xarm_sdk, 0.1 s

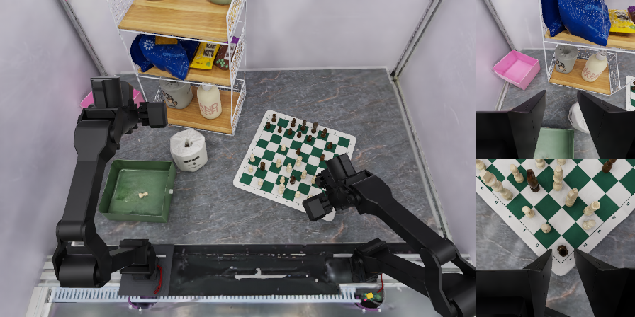R 189 -221 59, 30 13 -94, 42 -91 1, 28. L 353 307 286, 76 2 -65, 3 -100 0, 39. Camera -172 13 946, 49 3 -87, 1 -100 -3
right.set_servo_cartesian([188.9, -220.7, 59.1, 179.6, -19.4, 24.8])
right.set_gripper_position(276)
left.set_servo_cartesian([353.0, 307.1, 286.4, -179.8, -49.8, 1.4])
left.set_gripper_position(388)

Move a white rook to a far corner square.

right.set_servo_cartesian([209.8, -223.5, 62.2, 180.0, -19.5, 19.9])
right.set_gripper_position(271)
left.set_servo_cartesian([353.1, 307.0, 286.3, -179.9, -49.8, 1.5])
left.set_gripper_position(397)
